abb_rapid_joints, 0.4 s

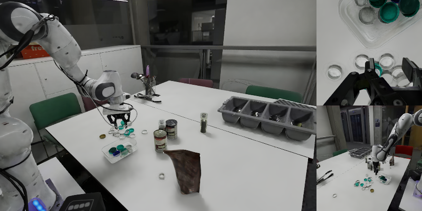R joints 16 11 -4 -139 5 153 -39, 492 106 113, 4 2 -100, -74 67 -1, 49. Camera 29 -668 628, 65 64 -41, 68 -73 -6
MoveAbsJ [16.0,10.9,-3.6,-139.0,4.9,152.7,-39.4], vmax, fine, tool0;
g_MoveTo 49.4;

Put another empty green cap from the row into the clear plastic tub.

MoveAbsJ [22.1,31.5,-6.5,-111.8,6.7,143.2,-10.3], vmax, fine, tool0;
g_MoveTo 49.7;
